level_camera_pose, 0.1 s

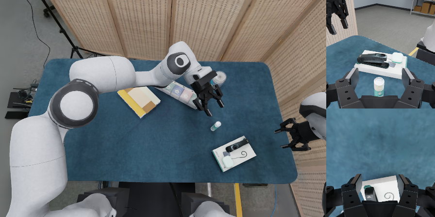R 545 726 158, -23 97 -5, 19 0 -98, 54. L 250 686 281, 55 39 -74, -80 -1 -60, 64. Camera 858, 2 92 38, 100 -2 0
R636682290477597495519500402054 L563671320555539426420499440064

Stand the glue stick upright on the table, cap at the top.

L563671320556537426420500440064
